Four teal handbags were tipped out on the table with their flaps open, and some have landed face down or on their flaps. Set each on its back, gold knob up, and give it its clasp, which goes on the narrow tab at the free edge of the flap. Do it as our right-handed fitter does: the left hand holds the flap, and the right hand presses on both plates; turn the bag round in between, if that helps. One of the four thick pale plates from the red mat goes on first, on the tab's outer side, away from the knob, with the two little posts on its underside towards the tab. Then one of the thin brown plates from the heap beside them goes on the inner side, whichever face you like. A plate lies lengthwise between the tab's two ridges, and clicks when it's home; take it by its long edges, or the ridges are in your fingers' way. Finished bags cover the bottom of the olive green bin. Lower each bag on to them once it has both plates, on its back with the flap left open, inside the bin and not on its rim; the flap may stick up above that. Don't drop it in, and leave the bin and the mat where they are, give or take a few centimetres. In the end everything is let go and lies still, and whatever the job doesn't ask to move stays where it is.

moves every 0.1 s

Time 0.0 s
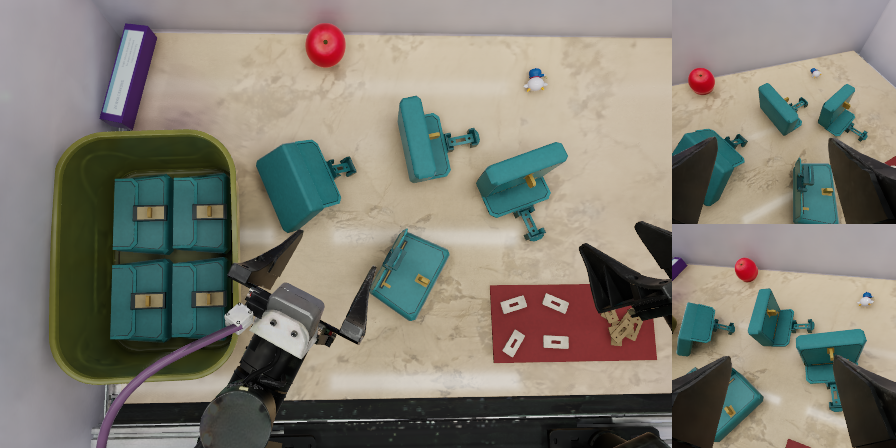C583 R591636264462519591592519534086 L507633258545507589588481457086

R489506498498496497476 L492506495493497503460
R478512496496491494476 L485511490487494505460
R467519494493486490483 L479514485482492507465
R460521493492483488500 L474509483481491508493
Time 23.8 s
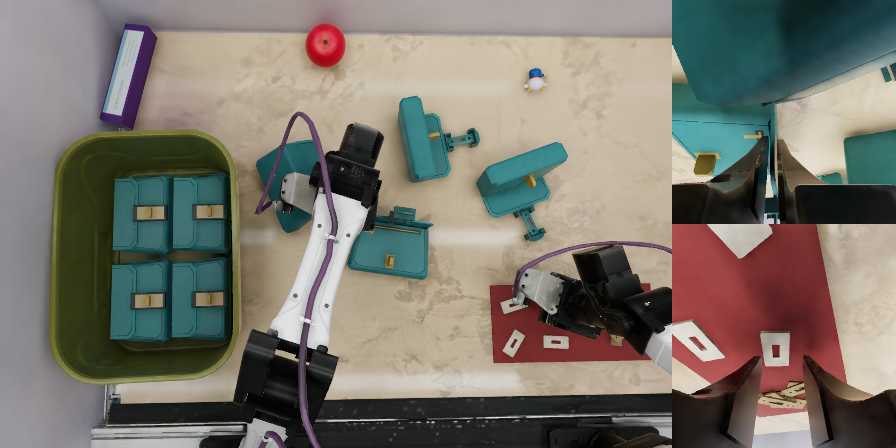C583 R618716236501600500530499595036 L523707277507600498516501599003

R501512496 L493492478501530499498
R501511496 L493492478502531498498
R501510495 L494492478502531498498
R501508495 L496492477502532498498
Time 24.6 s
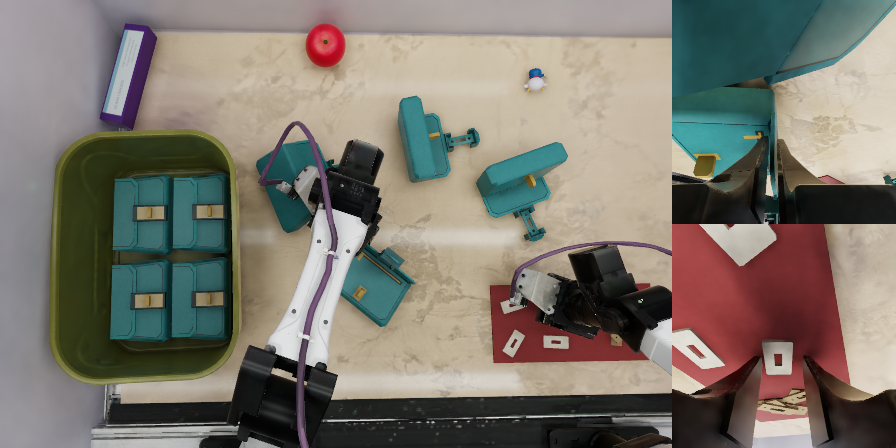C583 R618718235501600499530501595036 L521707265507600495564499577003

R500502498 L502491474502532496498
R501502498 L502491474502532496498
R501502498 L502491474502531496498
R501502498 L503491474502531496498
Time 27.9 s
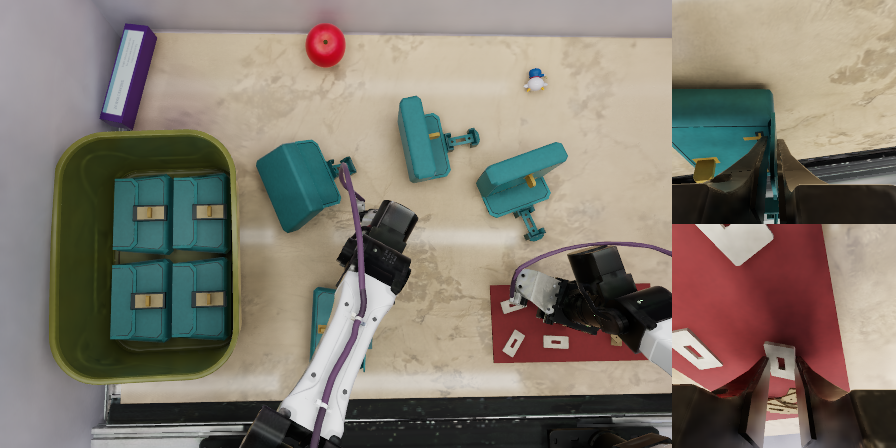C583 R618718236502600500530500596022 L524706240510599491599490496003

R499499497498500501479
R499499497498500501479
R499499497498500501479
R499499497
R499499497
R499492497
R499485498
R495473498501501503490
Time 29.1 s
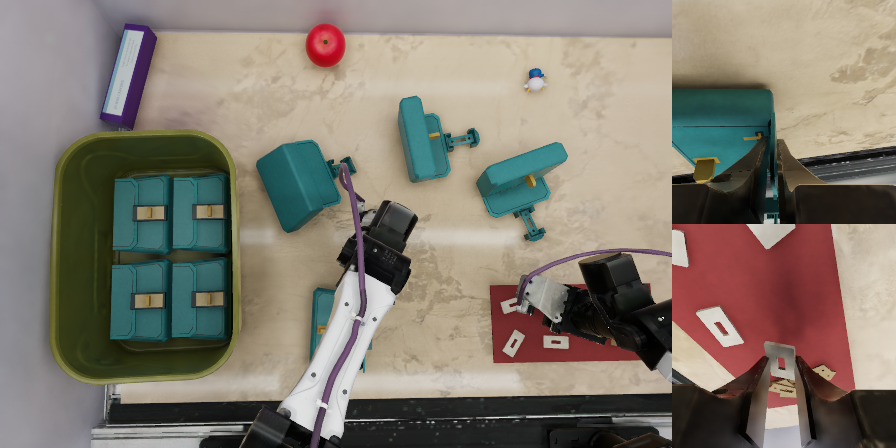C583 R614709233496600504530497595022 L524706239509599491599490496003

R463474502515503517490
R461483500514504519490
R454484499516503523490
R447478504519503527490
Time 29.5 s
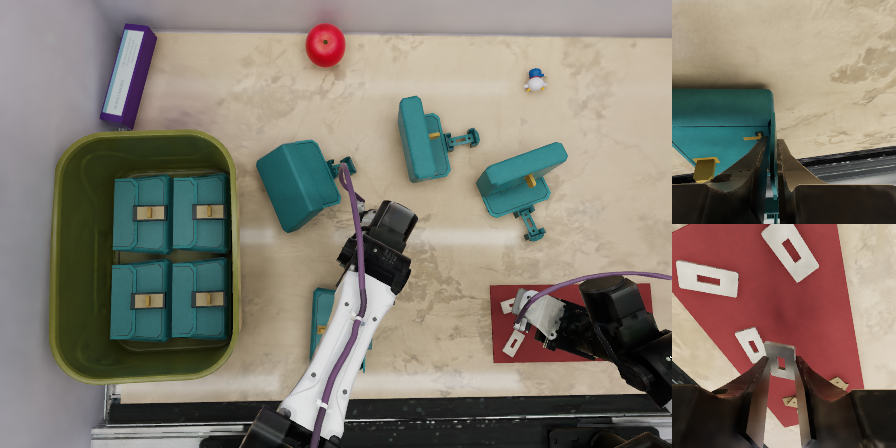C583 R605706230482598513532493594022 L524706239509599491599490496003

R444474509520503530490
R443474510519503531490
R442474509517501532490
R441472510516500534490
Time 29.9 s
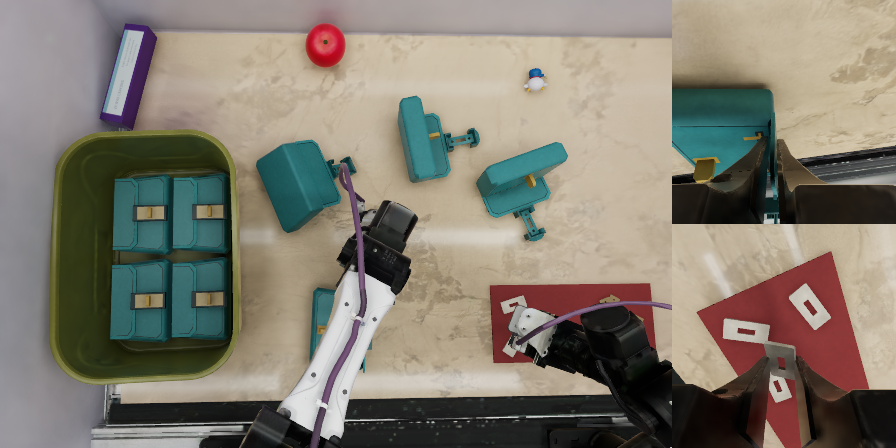C583 R592704228461589525535490593022 L524706239509599491599490496003

R439469510516499535490
R438467510515498536490
R437464510514496536490
R437461510514495537490
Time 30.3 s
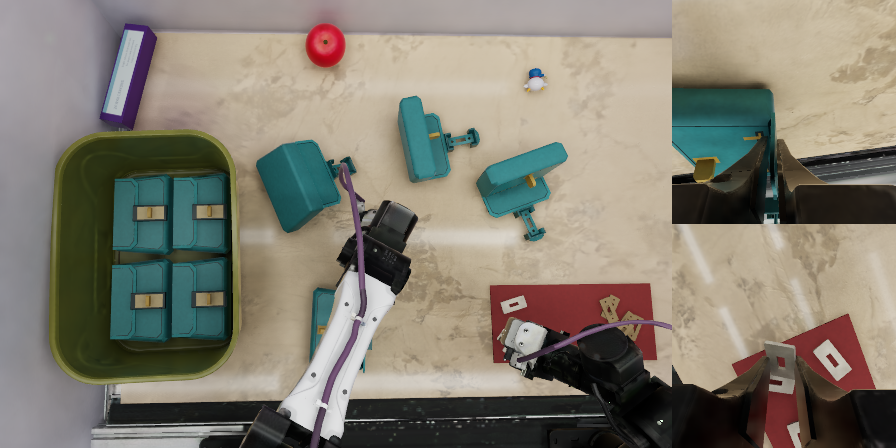C583 R579702226440574529536493593022 L524706239509599491599490496003

R436458510513494537490
R436456508513493538490
R435454508512491538490
R436453507512490538490
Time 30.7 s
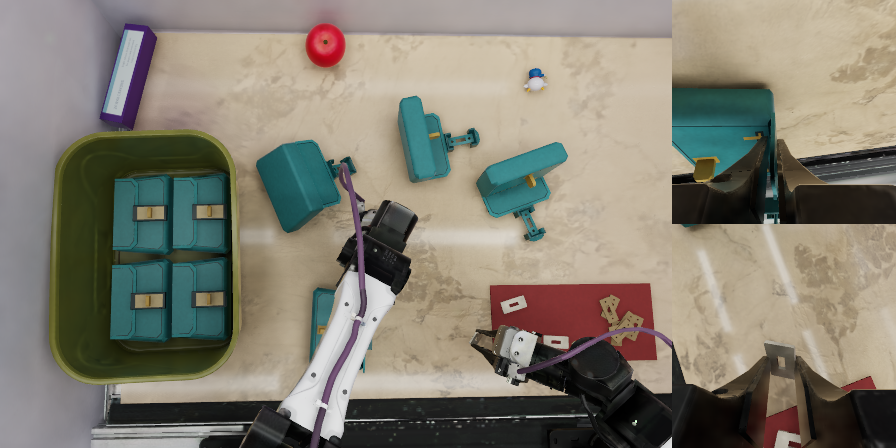C583 R565700225421555527532500595022 L523706239509599491599490496003

R436451505512488537490
R435447504512487538490
R449447505512489532490
R449449505512489529490
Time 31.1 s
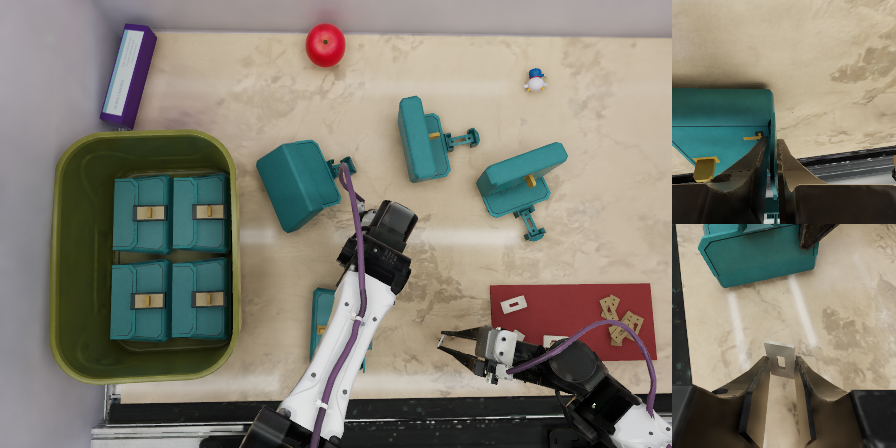C583 R551698224409536520523506597022 L523706239509599491599490496003

R451450505512489525490
R449454504511489523490
R453454506510490521490
R458451509511492519490
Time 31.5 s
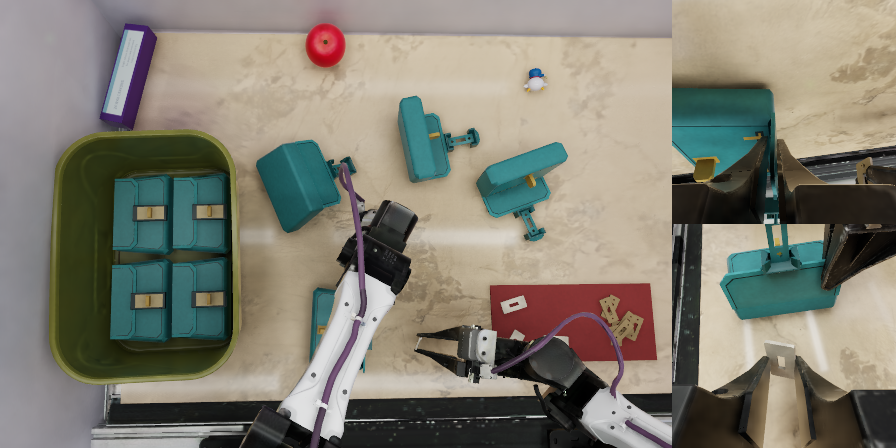C583 R541698223404527511514508599022 L523706239509599491599490496003

R464453509511494517490
R468458508510495514490
R473463506509496512490
R476466506508496511490
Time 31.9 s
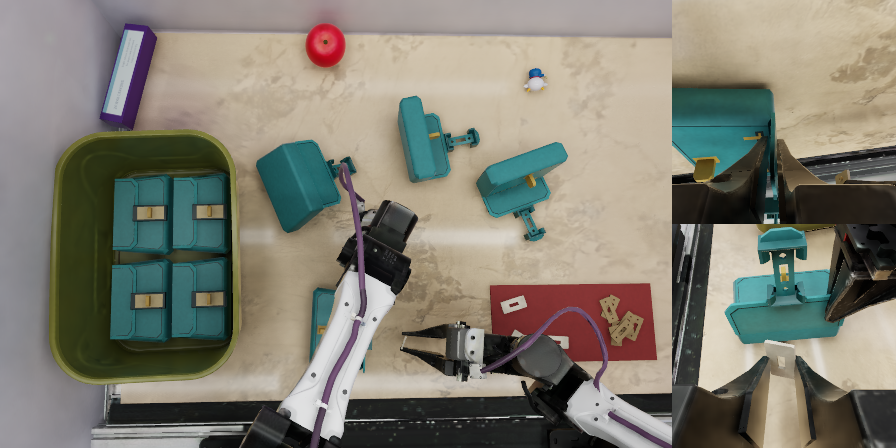C583 R535695224403522508510506599022 L523706239509599491599490496003

R477467506507497511490
R477467507507497511490
R477467506507497510490
R479466506508497510490
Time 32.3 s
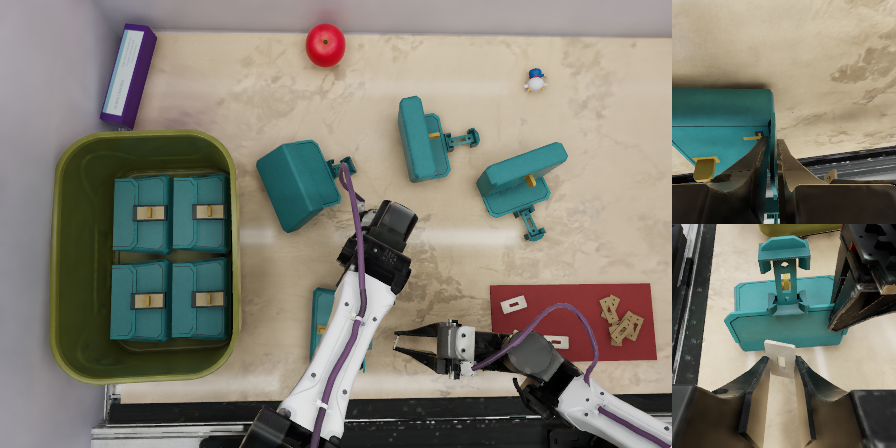C583 R532695224403522506508506599022 L523706239509599491599490496003

R482466506508498510490
R485468506507498510490
R487470505507498509490
R487470505507498509490
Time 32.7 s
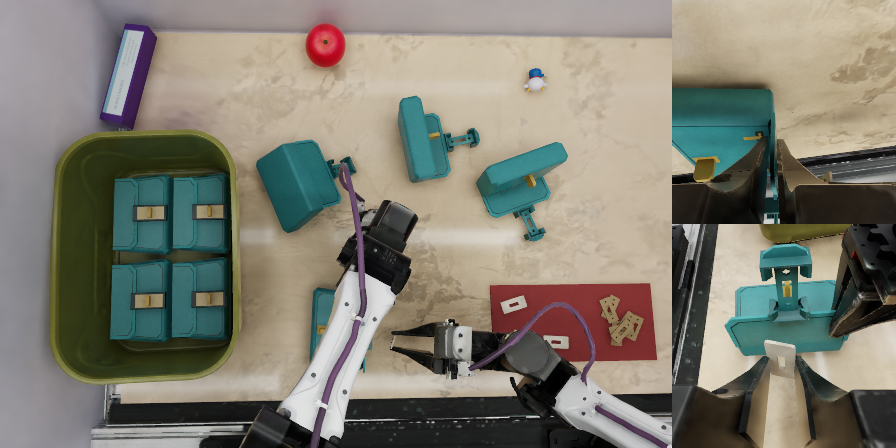C583 R531695224402521506507506600022 L523706239509599491599490496003

R487468506507499510490
R487468506507499510490
R488470505507499509490
R492477503505499507490
